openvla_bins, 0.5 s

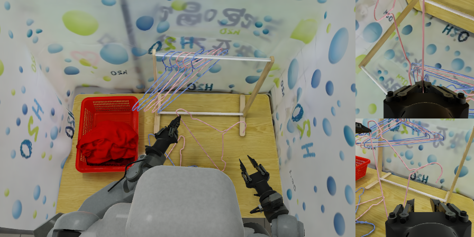R 258 158 1151, -30 -63 71, 92 -40 3, 35. L 5 -4 1117, 46 -72 52, -75 0 66, 4. Camera 1352, 0 -38 -93

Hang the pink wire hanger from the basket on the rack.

133 112 128 121 117 155 102 165 116 114 147 127 152 0
